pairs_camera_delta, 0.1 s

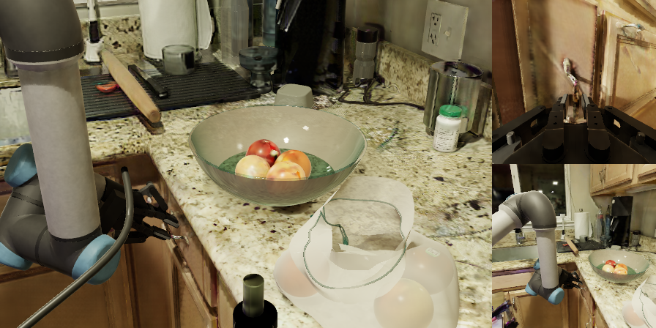R -153 119 1088, 73 41 55, -57 81 15, 22. Camera 488, 0 -89 -46

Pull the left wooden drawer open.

position x=+0 y=+0 z=+0 grip=-2
